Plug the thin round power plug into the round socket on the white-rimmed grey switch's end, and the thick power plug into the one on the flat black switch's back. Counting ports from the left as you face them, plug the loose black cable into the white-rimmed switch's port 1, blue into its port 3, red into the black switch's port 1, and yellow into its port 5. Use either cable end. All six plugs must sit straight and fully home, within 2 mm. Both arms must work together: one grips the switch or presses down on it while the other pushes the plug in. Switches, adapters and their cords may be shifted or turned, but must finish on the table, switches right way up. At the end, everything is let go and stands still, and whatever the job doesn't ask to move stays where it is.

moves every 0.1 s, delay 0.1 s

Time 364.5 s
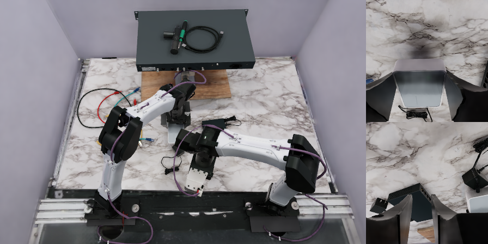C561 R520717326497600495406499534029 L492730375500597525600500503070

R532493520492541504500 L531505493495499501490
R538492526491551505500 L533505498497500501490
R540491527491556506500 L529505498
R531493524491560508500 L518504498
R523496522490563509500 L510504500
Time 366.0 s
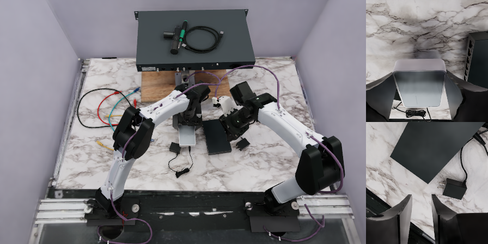C561 R549713354465592517583521552029 L503731373498598521600501503070

R507497522496545519500
R506498520497538517500
R503497517498528513500
R501497515500521511500
R499497513501513508500
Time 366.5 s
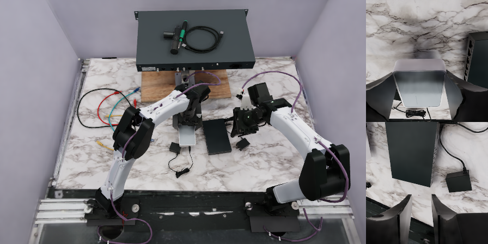C561 R553714357463589526593533516029 L503731373498598521600501503070

R498497511502507506500
R497496511503504505500
R497496511503502504500
R497497510503502504500
R498497510503502503500
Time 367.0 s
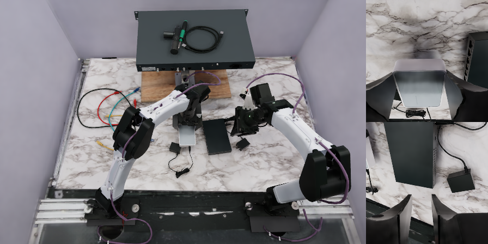C561 R553714357462588528593536511029 L503731373498598521600501503070

R498497509503501503500
R499498507502501502500
R499499504
hold
hold
